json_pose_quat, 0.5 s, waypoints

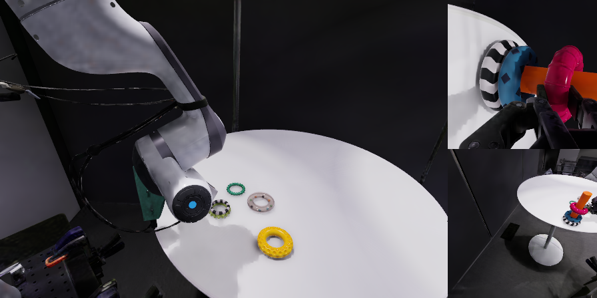R 487 47 96, 38 84 -38, 16 35 92, 28. Camera 190 -492 494, 60 64 -48, 72 -69 -2
{"arm": {"position": [0.487, 0.047, 0.096], "rotation": [0.117, 0.178, 0.813, 0.542], "gripper": 0.028}}

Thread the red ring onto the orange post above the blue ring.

{"arm": {"position": [0.492, 0.046, 0.077], "rotation": [0.118, 0.172, 0.812, 0.545], "gripper": 0.043}}
